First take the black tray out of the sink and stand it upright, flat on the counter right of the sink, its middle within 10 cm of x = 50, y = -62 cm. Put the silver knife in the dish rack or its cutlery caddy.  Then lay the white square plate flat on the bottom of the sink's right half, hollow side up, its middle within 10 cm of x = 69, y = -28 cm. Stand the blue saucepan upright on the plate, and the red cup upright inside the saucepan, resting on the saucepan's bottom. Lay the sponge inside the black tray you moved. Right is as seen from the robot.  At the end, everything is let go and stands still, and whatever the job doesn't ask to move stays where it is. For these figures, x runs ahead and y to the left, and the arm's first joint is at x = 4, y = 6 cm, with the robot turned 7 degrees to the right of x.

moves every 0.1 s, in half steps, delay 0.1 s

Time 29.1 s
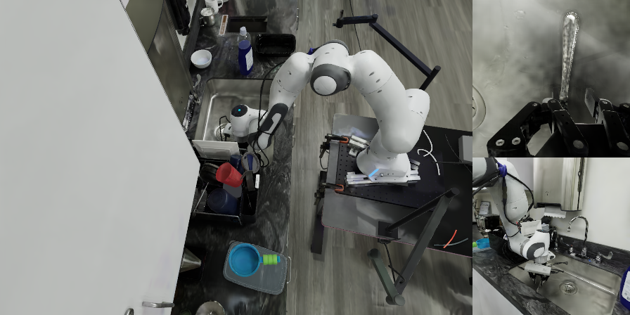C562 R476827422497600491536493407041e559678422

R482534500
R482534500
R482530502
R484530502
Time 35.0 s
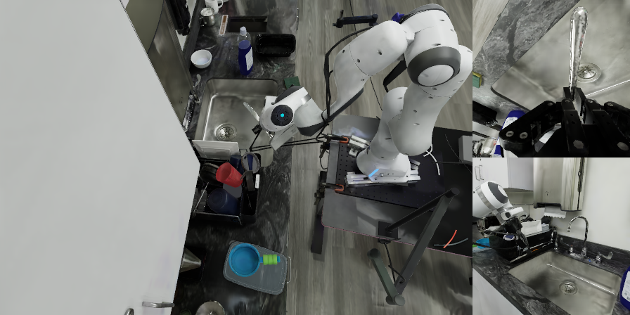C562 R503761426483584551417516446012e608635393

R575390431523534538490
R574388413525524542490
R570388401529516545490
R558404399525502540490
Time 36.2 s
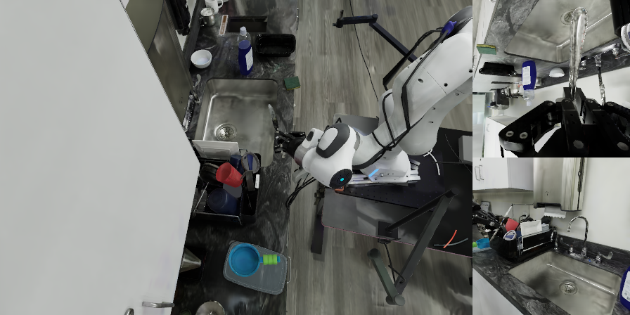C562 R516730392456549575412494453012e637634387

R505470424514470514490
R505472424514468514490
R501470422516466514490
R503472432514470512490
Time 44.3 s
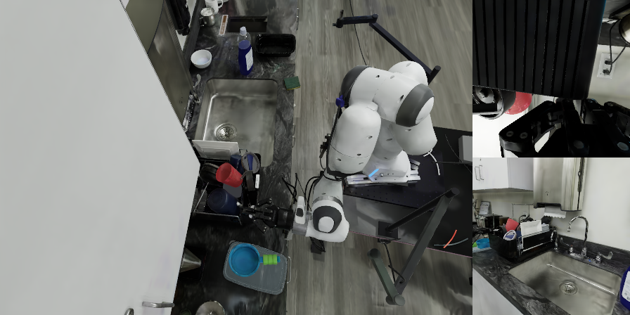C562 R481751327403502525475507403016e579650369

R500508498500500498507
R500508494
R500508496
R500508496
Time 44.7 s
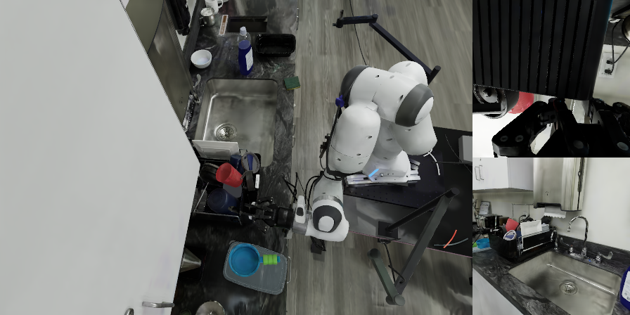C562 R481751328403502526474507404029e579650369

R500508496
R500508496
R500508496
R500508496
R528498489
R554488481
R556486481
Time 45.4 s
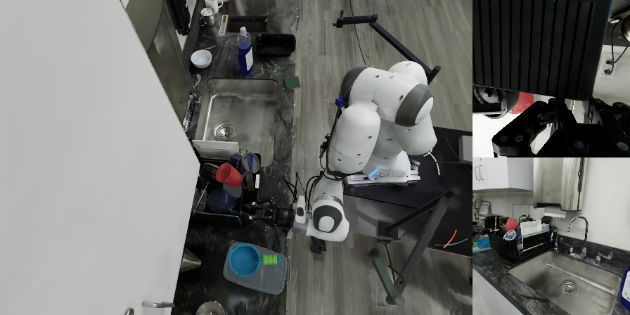C562 R481751328403502526475508404029e579650369

R576468483494502488512
R592448492490502478512
R578434505485504466509
R558416519483502462500
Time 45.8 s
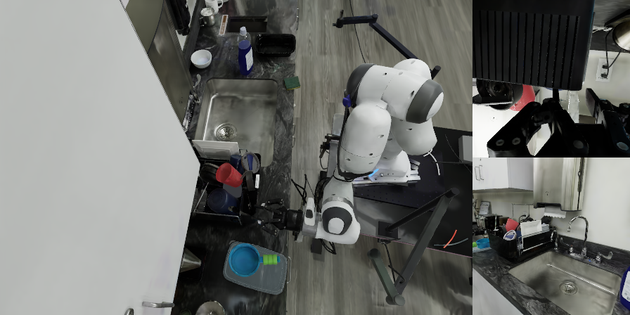C562 R490752325404511526474506404041e585646370

R531408535481504458500
R517408542481504458500
R513412540481502458500
R511416534481502458500
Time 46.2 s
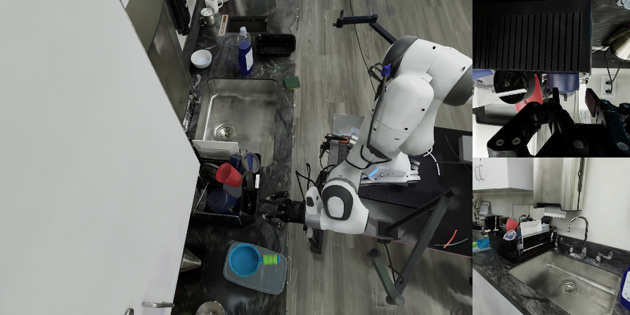C562 R494746329411536527472502404041e605637375

R511420530479502458500
R512424526479500458500
R508424524477498458500
R504424524475498458500
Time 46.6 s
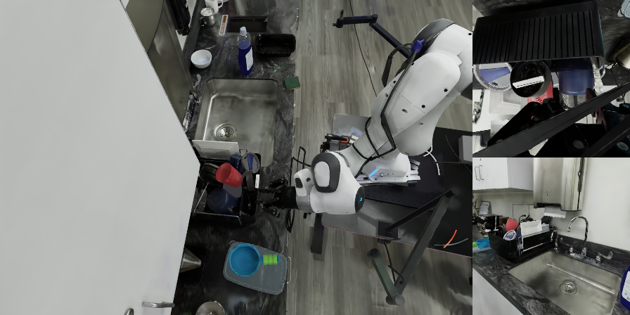C562 R495739336424560525468499405041e619634379

R499424530475496460500
R497424530473494459500
R491424534473490461500
R483424538471488461500
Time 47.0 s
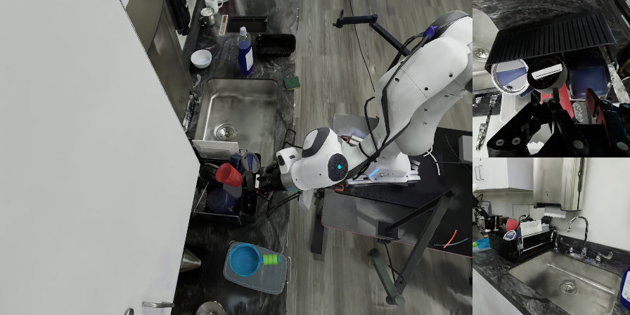C562 R494733345443580518465496407041e624633383

R473426546473486465500
R469428547473486469500
R467434541474484474500
R461440539476482480500
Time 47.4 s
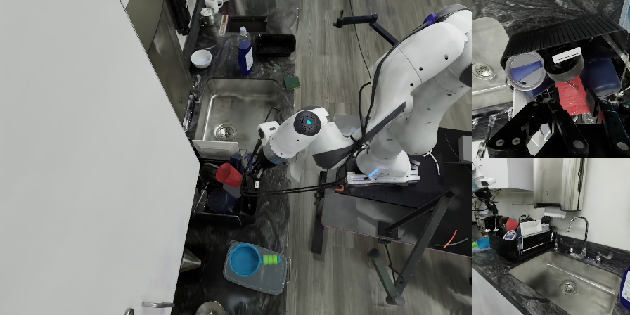C562 R490727357459591506465490407041e624633389

R455446539478482484500
R449448543478482488500
R456454523482484492500
R452454525484484496500
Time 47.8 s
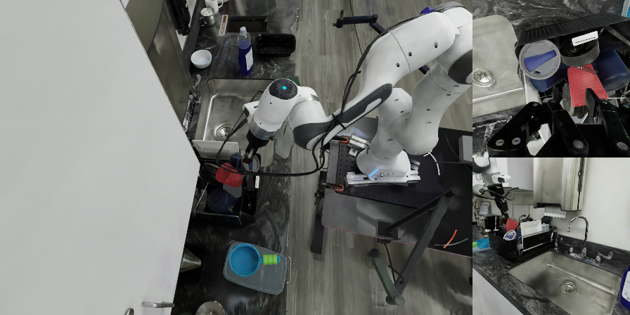C562 R486724369468595495469485406041e621633391

R447454527482482496500
R443454537480480498500
R449454527484482500500
R445454531484484502500
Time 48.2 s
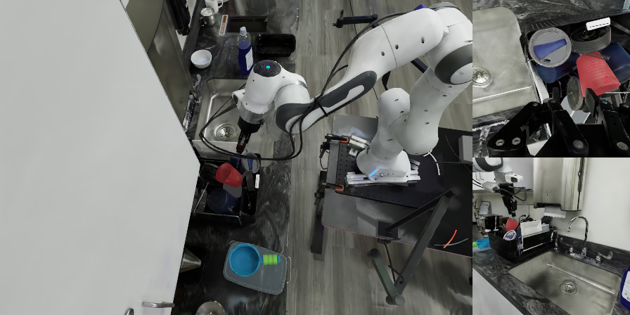C562 R481722378472595488473480406041e615633392

R441454533484482500500
R437452545482482500500
R443454535484484502500
R431466533486484504500
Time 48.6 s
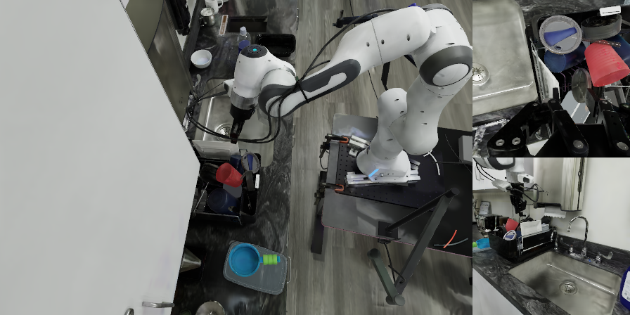C562 R476721387476595480477475406041e609634392

R422478527486484504500
R416486524484484502500
R426486517488486504500
R430492501490488504500
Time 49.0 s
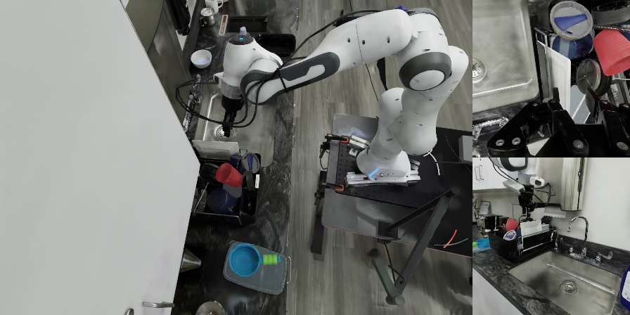C562 R469722394478594474481470407041e600637392

R436494483494490506500
R442492473494492506500
R449488471494492508500
R453482471494492508500
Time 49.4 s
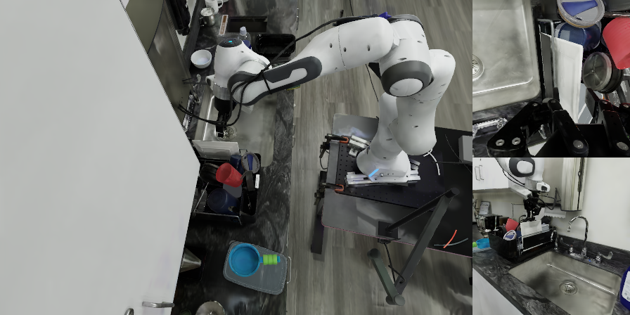C562 R463728396480594473482469407041e591640391

R456478473494492510500
R460474473494494510500
R462474475494494510500
R462472475494494510500
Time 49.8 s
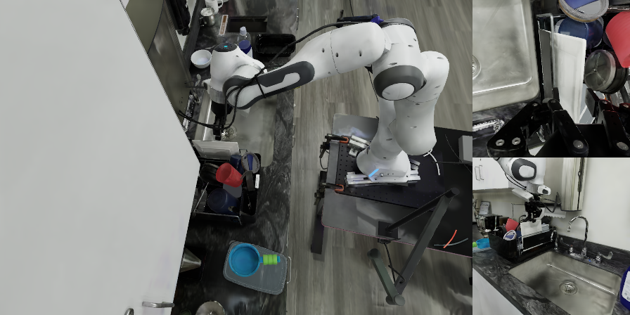C562 R460731395481594473482469406041e587642390

R460474475494494510500
R462470477494494510500
R466466477494494512500
R470462477494494512500
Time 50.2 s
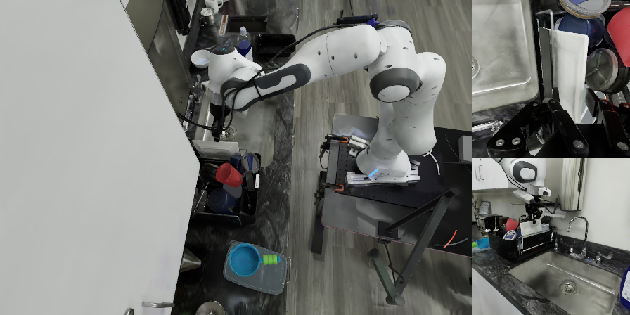C562 R458733395482594472482469407041e585643390

R472460477494494512500
R472458477494496512500
R472458477494496512500
R478464484496496510500
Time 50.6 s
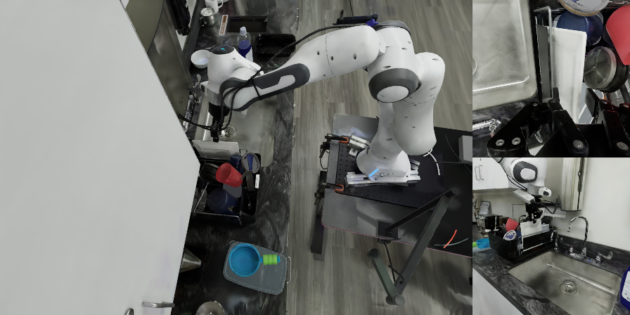C562 R457732394480594471484468407041e585643390

R486476490498498506500
R496488496
hold
R504502500
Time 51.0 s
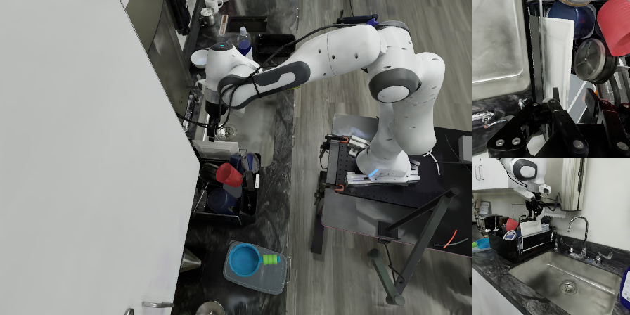C562 R454728392478593470486466407041e585643390

R504502500
R504502500
R504502498
R504502498
R504502498
R504502500
R504502500
R504502500
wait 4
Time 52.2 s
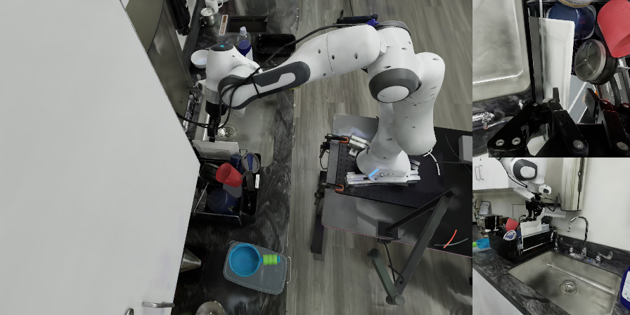C562 R455728392478593469486466407041e585643390

hold
R500516494500498500500
R500530488
R498540486500496500500
R494542486
R492538490
R490534492
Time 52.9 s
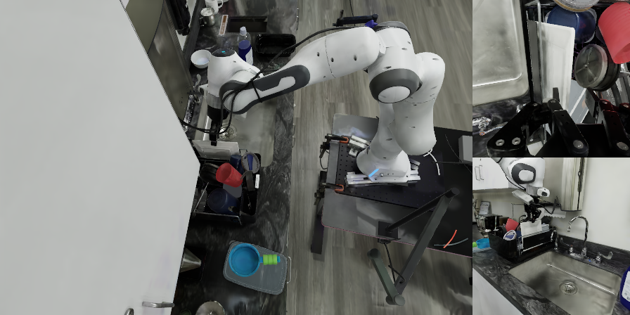C562 R456733390479593469486466407041e585643389

R488532494500496502500
R488528496
R488528496
R488528498
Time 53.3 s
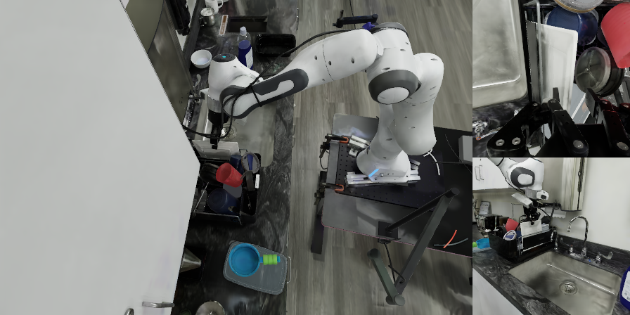C562 R456736388478593469487466407041e584644389

R488524498
R488518500
R488512500
R488510502
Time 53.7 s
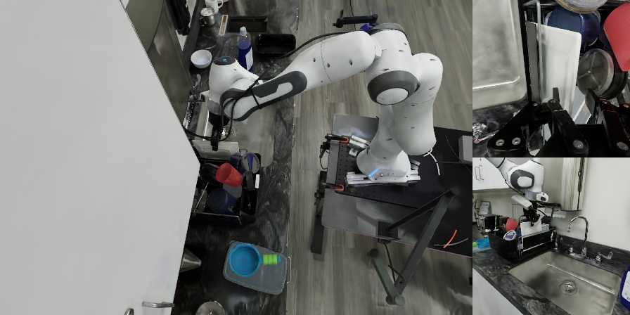C562 R456738388479593469488466407041e583644389

R488508502
R488508502500496500460
R490506502500498500460
R490502500500498500464
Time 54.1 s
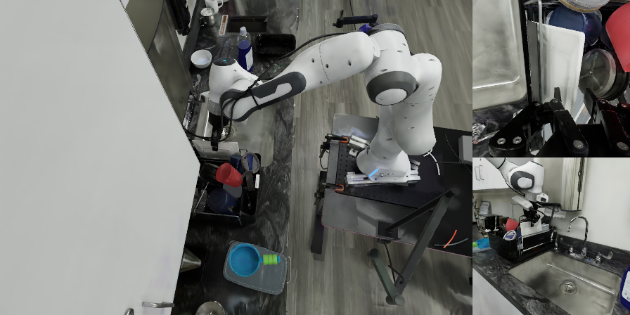C562 R455739388479592468489466407032e583644389

R490498500500500500474
R492496500500500500484
R496496500500500500495
R498496502500500500495
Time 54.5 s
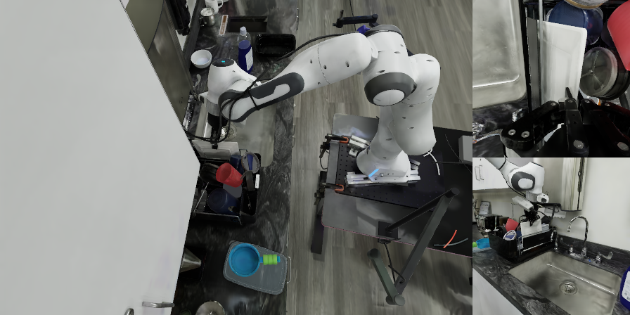C562 R454740388478592468489466407005e582645389

R498496502500500500495
R498496502
hold
hold
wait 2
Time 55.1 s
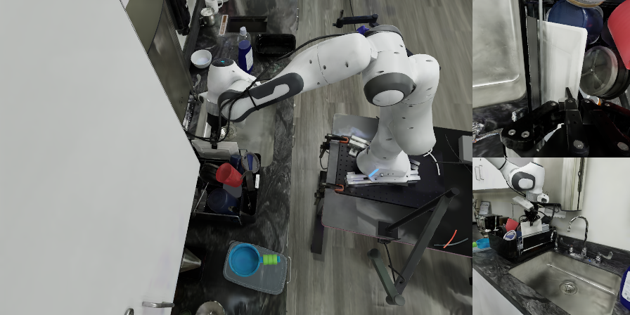C562 R454740388478592468489466407005e582645389

R502496500
R502496500
R502496500
hold
R502496500
R502496500
hold
R508468498
R512438496
R520406492
R528384491
R536370487
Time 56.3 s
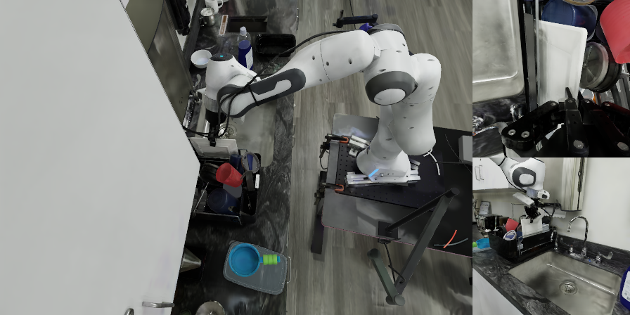C562 R453732388478592468490465407005e583644389

R540366485
R542360483
R542356483
R546376513516504494495
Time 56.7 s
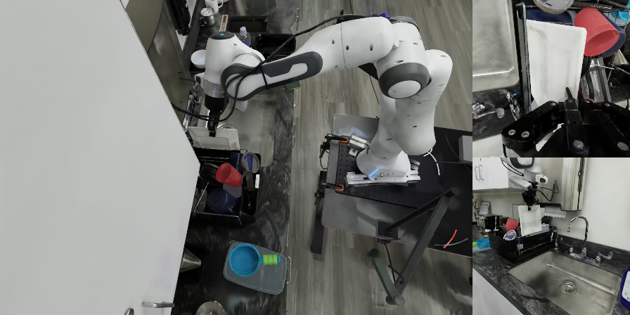C562 R457712386478592467491465407005e590640390

R547396543528504495495
R543446569538504493495
R536486583540504493495
R527512572536504493495
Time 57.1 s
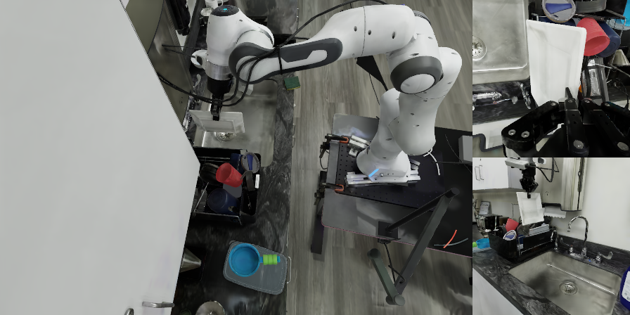C562 R463696393479596479490477403005e596638391

R525524574536504493495
R527528576538504495495
R525526568536504495495
R527530572536502497495
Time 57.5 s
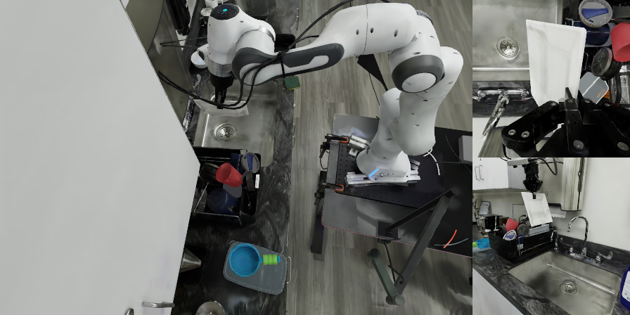C562 R466698406483598498489496401005e597638392

R525532574538502499495
R525534572536502501495
R523542572536500501495
R523548570534498501495
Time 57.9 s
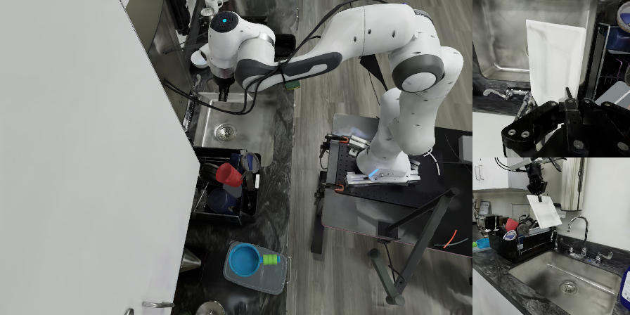C562 R469702418487598516488514402005e597638392

R521552572534498501495
R517540550526498502495
R513546546524498504495
R511554548524496504495
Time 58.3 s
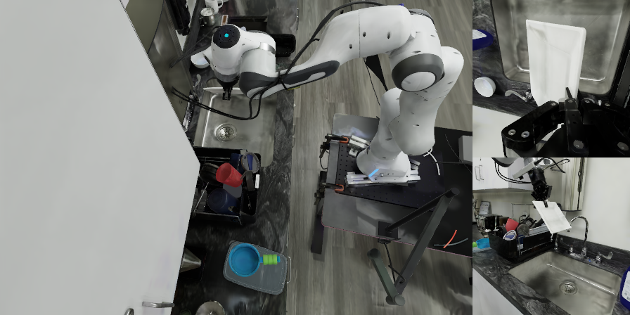C562 R471709429489595530488529405005e597637392

R511564554526496504495
R509554540520496502495
R505562538518496502495
R499568536518494502495
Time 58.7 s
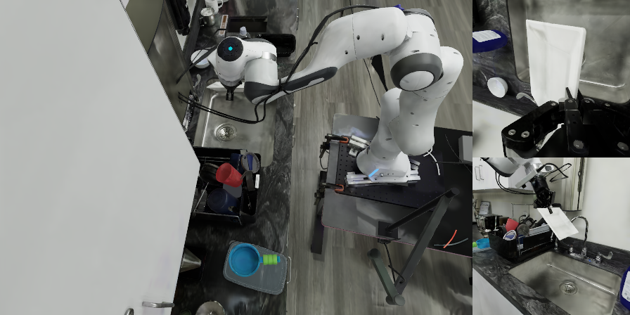C562 R473716438490591540489538408005e597638393

R495580542518494504495
R495568530514494504495
R495572530514494504495
R495572532516494502495
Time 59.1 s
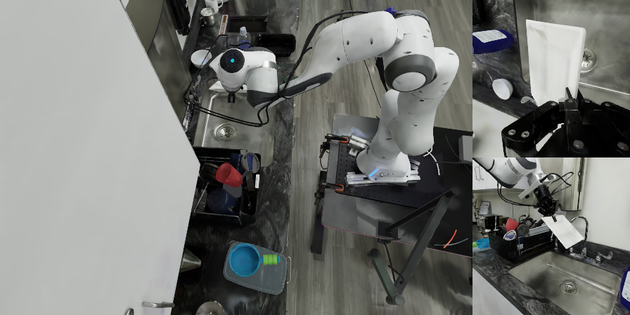C562 R473726445490588545490545411005e594639394

R495580536516494502495
R496566526512494502495
R493570528512494502495
R493572530514494504495
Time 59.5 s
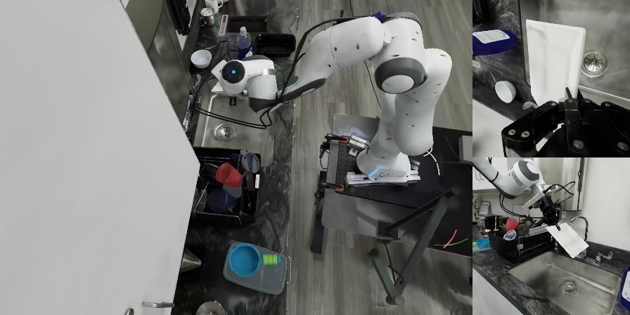C562 R473736451490586551490550414005e589641394

R493580534516494504495
R496566524512494504495
R496570524512492502495
R494572526512492502495
